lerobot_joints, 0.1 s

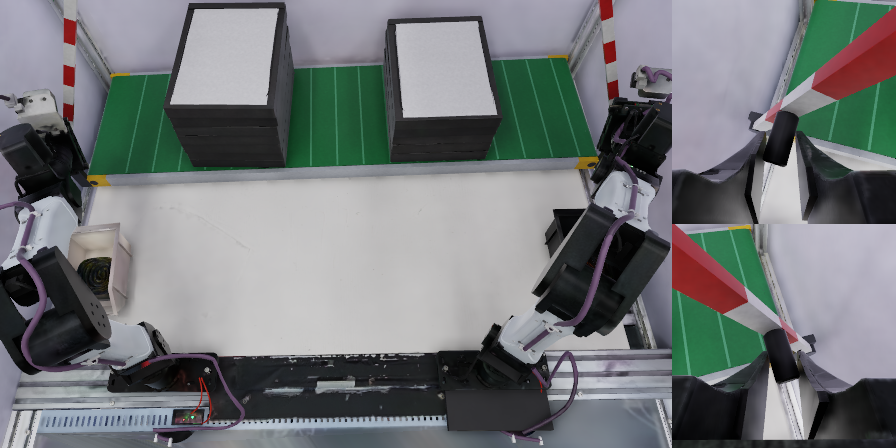R joints -37 91 59 13 -16 -14, 410 -556 204, 90 -31 -31, -28 -95 13, 23. L joints 28 80 50 11 6 11, 390 497 203, 88 34 -34, 31 -94 -14, 23. Camera -177 -51 953, 46 3 -89, 0 -100 -4
{"right_j1.pos": -36.7, "right_j2.pos": 90.5, "right_j3.pos": 58.7, "right_j4.pos": 12.8, "right_j5.pos": -16.2, "right_j6.pos": -13.5, "right_grip.pos": 28, "left_j1.pos": 27.5, "left_j2.pos": 79.9, "left_j3.pos": 49.8, "left_j4.pos": 10.6, "left_j5.pos": 5.7, "left_j6.pos": 11.2, "left_grip.pos": 28}

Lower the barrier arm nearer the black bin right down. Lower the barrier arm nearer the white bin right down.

{"right_j1.pos": -30.6, "right_j2.pos": 89.1, "right_j3.pos": 49.1, "right_j4.pos": 19.4, "right_j5.pos": -9.5, "right_j6.pos": -10.1, "right_grip.pos": 0, "left_j1.pos": 20.3, "left_j2.pos": 79.5, "left_j3.pos": 40.7, "left_j4.pos": 18.5, "left_j5.pos": -1.6, "left_j6.pos": 7.3, "left_grip.pos": 0}
